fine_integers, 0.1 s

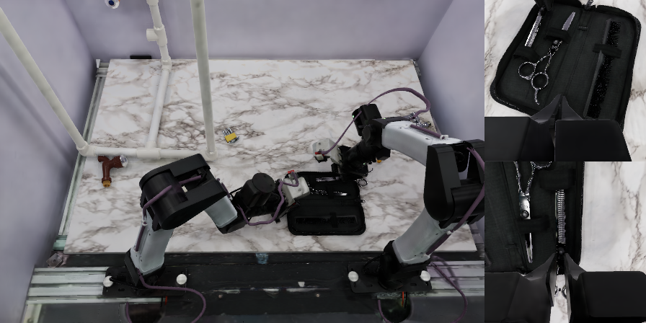R 282 -231 34, 3 39 -92, 100 -4 1, 11. L 204 -91 21, 30 -88 -38, -95 -32 -1, 0. Camera -193 82 942, 50 -2 -86, -2 -100 1
28172,-23079,3388,-20466,-19750,-4286,1133,20440,-9063,2141,17657,-12719,11959,0

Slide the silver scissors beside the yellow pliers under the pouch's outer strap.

28047,-22063,3094,-20456,-19505,-4329,420,20258,-8677,1472,17972,-12769,11733,0
